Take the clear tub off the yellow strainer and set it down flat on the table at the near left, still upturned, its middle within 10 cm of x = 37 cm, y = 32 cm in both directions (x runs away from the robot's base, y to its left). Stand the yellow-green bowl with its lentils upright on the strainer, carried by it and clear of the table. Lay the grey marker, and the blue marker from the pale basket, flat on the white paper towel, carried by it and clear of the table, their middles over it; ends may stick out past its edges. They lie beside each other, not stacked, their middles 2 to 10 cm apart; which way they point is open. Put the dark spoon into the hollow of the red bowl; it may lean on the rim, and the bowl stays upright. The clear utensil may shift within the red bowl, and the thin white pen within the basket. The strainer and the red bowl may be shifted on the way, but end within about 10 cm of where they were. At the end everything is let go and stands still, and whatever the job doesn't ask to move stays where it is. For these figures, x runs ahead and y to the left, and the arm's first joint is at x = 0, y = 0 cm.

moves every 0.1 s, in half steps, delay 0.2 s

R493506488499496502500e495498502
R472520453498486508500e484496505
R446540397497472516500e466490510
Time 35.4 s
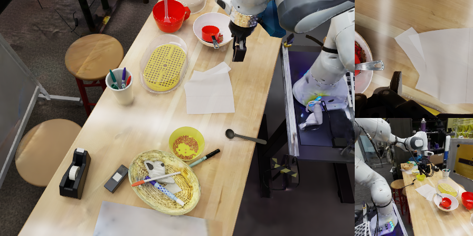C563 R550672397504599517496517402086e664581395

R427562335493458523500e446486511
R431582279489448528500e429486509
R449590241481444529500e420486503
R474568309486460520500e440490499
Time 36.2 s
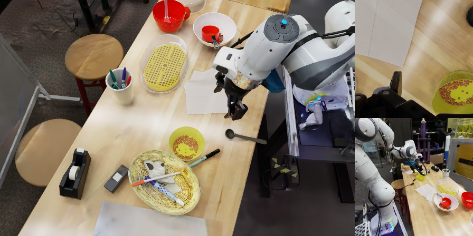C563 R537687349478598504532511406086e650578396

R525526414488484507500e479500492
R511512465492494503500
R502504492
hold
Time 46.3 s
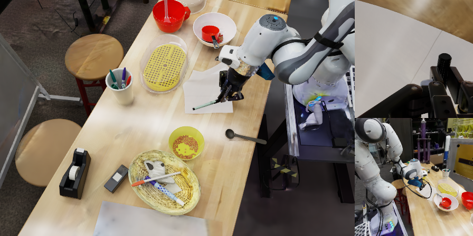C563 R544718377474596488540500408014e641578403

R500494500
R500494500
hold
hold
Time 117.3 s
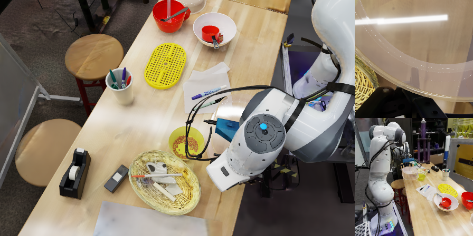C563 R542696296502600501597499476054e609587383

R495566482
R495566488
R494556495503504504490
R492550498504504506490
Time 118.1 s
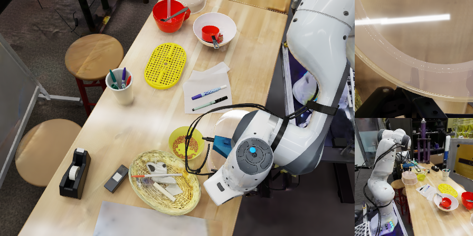C563 R542713292503600501597497475054e599594380

R497524505505502507490
R497520505505502507490
R497518505506502505490
R497520505504502504490
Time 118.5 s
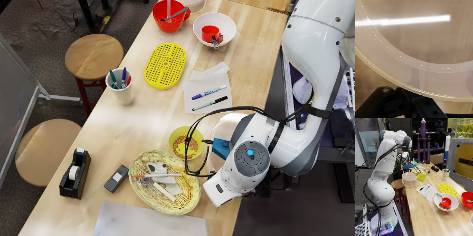C563 R542718292503600500597497475054e597595380

R496516504504502506490
R496510504504502506490
R496506504505502507490
R497504505505502507490
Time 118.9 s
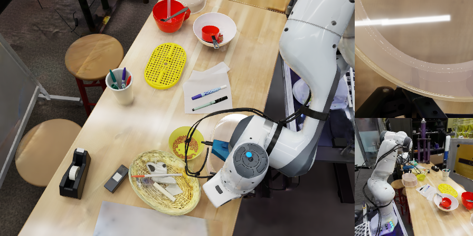C563 R542720292504600500597497475054e596596379

R497502505505502507490
R497502505505502507490
R497502505504502504490
R497500505
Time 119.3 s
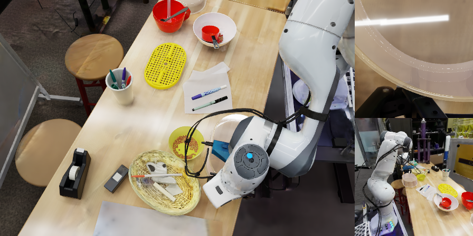C563 R542720292502600501597498475054e596596379

R499498506
R500498504
R500498504
R501496503
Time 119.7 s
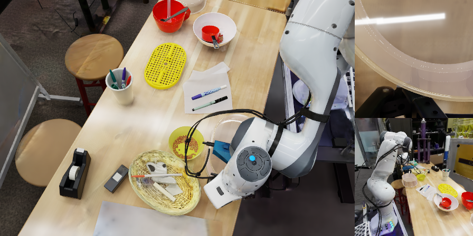C563 R542721292501600502597500474054e596596378

R501496503
R501496503
R501496503
R501496503
R501496503500500500516
R501496503500500500516
R503496504500500500516
R503498504500500500510
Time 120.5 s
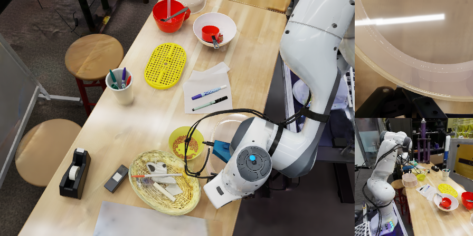C563 R542720292501600502597500474056e596596379

R504502502
R504504502
R502504501
hold
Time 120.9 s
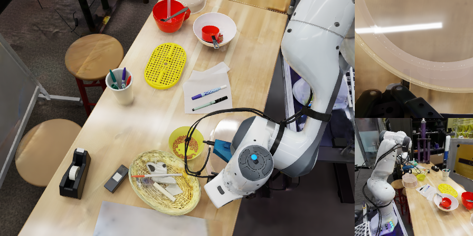C563 R542720292500600503597501474069e597595379

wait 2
R498454490
R495408482
R497364483
R500336487
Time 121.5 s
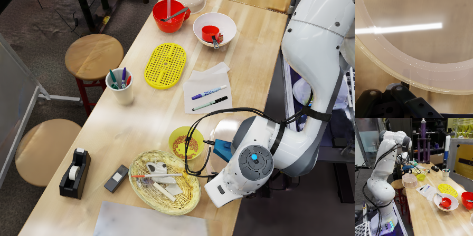C563 R542719292500600503597501474069e598595379

R479350516499496493467
R454376544497494487467
R434426561497494483469
R424464563494494481479
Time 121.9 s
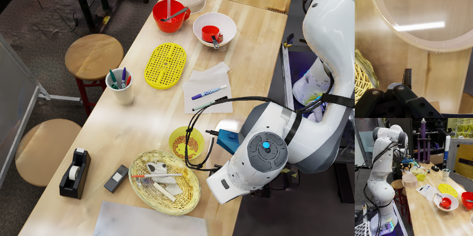C563 R540698292499600503596501473062e605590381

R423490556492492480489
R447500532493492483500
R446504527493492483500
R443502525494494481500
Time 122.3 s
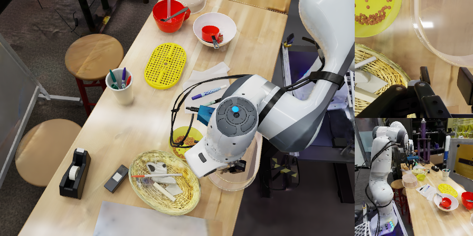C563 R529690304504600502596497474036e606588385

R431500535492494480500
R441500525491494482500
R438502527491494482500
R434504530491494482500
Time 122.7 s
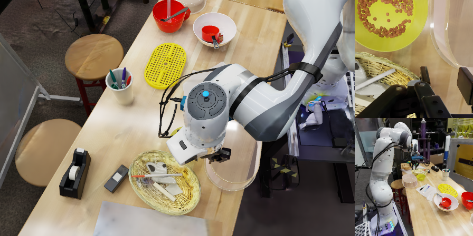C563 R521690311509600502596492475036e601590387

R427502535489494481500
R438502525490494484500
R435504528488494483500
R433504532489494481500
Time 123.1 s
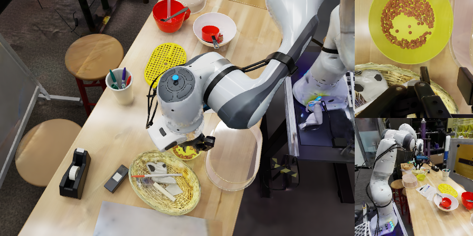C563 R513690319514599500596487476036e595594389

R429504536489494481500
R437506529490496484500
R439508524490496484500
R446508518491494487500
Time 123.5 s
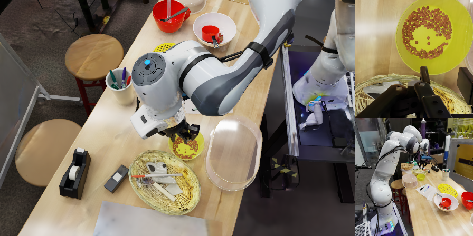C563 R504690326519598499596481477036e590598391

R452508516493494488500
R455508514492494489500
R460510514494496490500
R465510512495496491500
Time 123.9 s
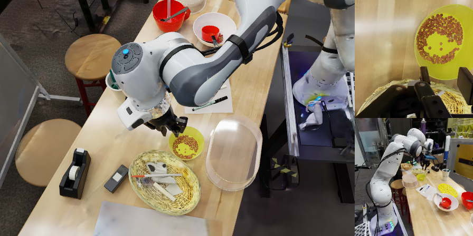C563 R498690330523597497595476478036e584603392

R468510511495496491500
R471512510496496494500
R471512510496494494500
R471512510496494494500
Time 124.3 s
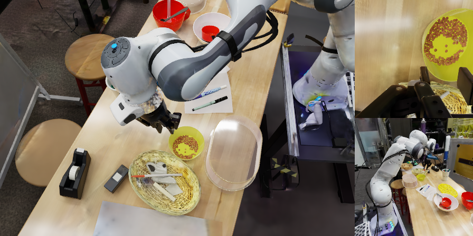C563 R495689332526596495594474479036e581606392

R474512507498494495500
R478514505498496495500
R483516503
R486516502
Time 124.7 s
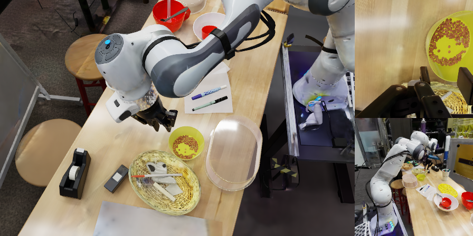C563 R493689334527596494594472479036e579608392

R486514502
R487514503
R486512502
R488508501
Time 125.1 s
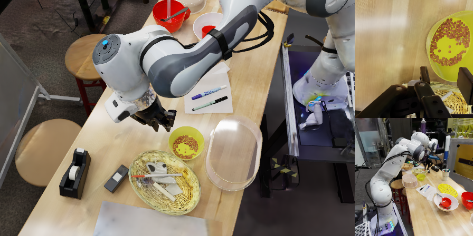C563 R492690334528596494594471480036e578609392

R491502500
R496498500
R500496500
R502496501
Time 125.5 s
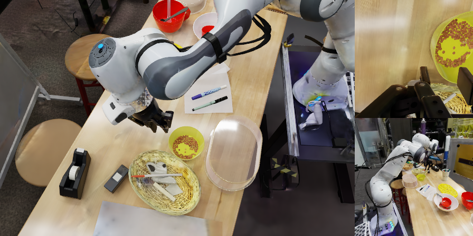C563 R491691334529595494593470481036e576612392

R504496502
R504498502
R504498502
R504498502
R504498502
R504498502
R504498502
R513526502
R522556500
R524560501
R524574501
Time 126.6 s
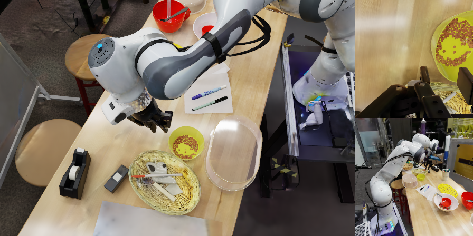C563 R491692334530595494593470481036e576612391

R523574503
R522570504
R517550506
R515540505499502506500
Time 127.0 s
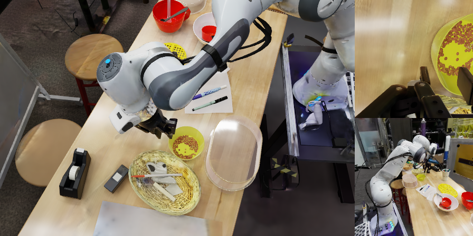C563 R494702333531595495593468482036e576612392

R512534504499504506500
R512530504499504506500
R512530504500504504500
R510526503500504504500
